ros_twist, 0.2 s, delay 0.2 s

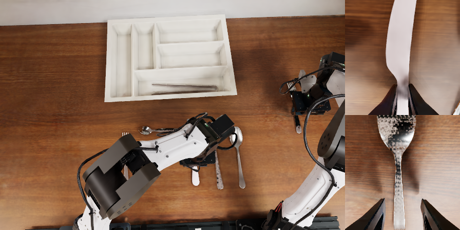R 361 -401 24, 1 0 -100, 0 -100 0, 41. L 213 -44 15, -1 2 -100, 1 -100 -2, 13. Camera 18 28 898, 37 -1 -93, -3 -100 0

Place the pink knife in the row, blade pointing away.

right_twist: {linear: {x: 0.002, y: 0.002, z: 0.003}, angular: {x: 0.00, y: 0.00, z: 0.00}}
right_gripper: {position: 0.042}
left_twist: {linear: {x: 0.000, y: 0.000, z: 0.000}, angular: {x: 0.00, y: 0.00, z: 0.00}}
left_gripper: {position: 0.000}
